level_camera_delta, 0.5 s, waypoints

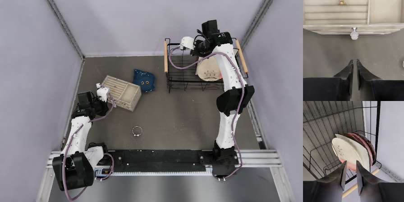R 249 676 661, -18 81 56, 21 -52 83, 22. L -283 839 419, 27 71 66, 93 0 -38, 9. Camera 946, -3 88 48, 100 3 0

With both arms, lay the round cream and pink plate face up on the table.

R581520525503496476499 L500500500500500500499
